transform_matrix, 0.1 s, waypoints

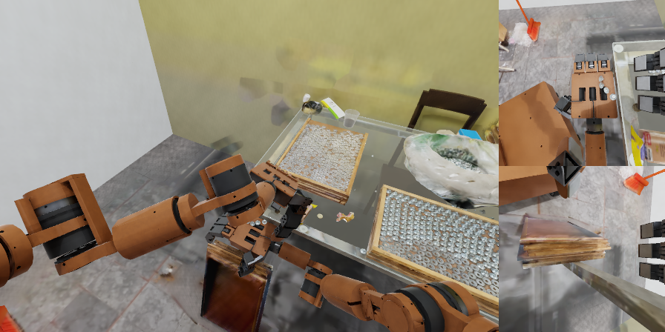R 498 41 -176, -13 -2 -99, -98 -16 13, 114, tips -130 -29 147, -226 -161 108, -202 -193 105, -176 -221 96. L 479 -58 68, -48 38 -79, 84 45 -29, 115, tips -132 40 142, -208 170 106, -184 202 106, -152 224 100. Base. Camera 85 2 649, 74 0 -67, -1 -100 0
right matrix: 0.163 -0.978 -0.132 0.498 -0.987 -0.162 -0.019 0.041 -0.003 0.133 -0.991 -0.176; gripper: 0.114; thumb: -0.130 -0.029 0.147; index: -0.226 -0.161 0.108; middle: -0.202 -0.193 0.105; ring: -0.176 -0.221 0.096
left matrix: -0.246 0.844 -0.477 0.479 0.810 0.450 0.377 -0.058 0.532 -0.294 -0.794 0.068; gripper: 0.115; thumb: -0.132 0.040 0.142; index: -0.208 0.170 0.106; middle: -0.184 0.202 0.106; ring: -0.152 0.224 0.100
base: 0.000 0.000 0.000

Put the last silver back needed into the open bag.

right matrix: 0.161 -0.978 -0.132 0.498 -0.987 -0.160 -0.019 0.041 -0.003 0.133 -0.991 -0.176; thumb: -0.129 -0.030 0.147; index: -0.225 -0.160 0.108; middle: -0.202 -0.193 0.106; ring: -0.175 -0.220 0.096
left matrix: -0.267 0.822 -0.503 0.466 0.794 0.483 0.369 -0.048 0.546 -0.301 -0.782 0.070; gripper: 0.114; thumb: -0.132 0.039 0.142; ring: -0.151 0.223 0.101
